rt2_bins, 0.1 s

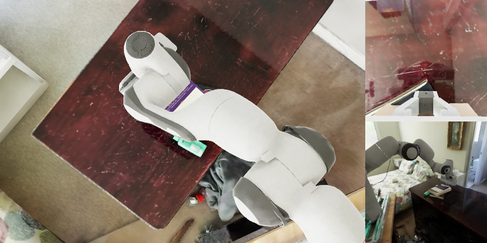R 701 227 45, 0 -1 -100, 38 -92 0, 0. Camera 375 269 1340, 12 -5 -99, -41 -91 0

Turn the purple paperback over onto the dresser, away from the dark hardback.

0 121 125 128 128 128 128 255
